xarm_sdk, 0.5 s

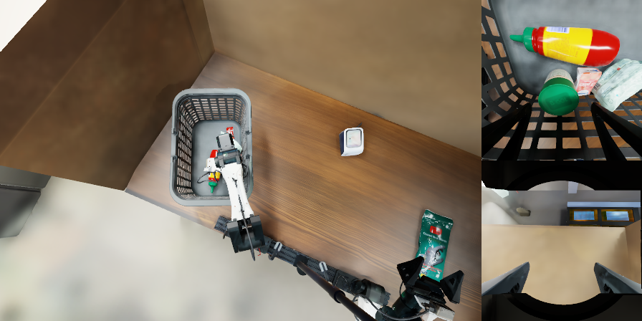R 169 -237 448, 81 7 58, 6 -100 4, 103. L 230 424 135, 2 1 -100, 91 41 2, 86. Camera 92 328 1199, 17 7 -98, 41 -91 0
right.set_servo_cartesian([168.7, -236.5, 447.8, 3.9, -54.6, -179.9])
right.set_gripper_position(850)
left.set_servo_cartesian([229.9, 424.0, 135.2, 178.7, -0.1, 113.9])
left.set_gripper_position(714)

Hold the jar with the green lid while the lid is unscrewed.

right.set_servo_cartesian([168.5, -236.7, 448.0, 3.8, -54.5, -179.9])
left.set_servo_cartesian([226.0, 418.2, 117.5, 180.1, 0.4, 113.4])
left.set_gripper_position(715)
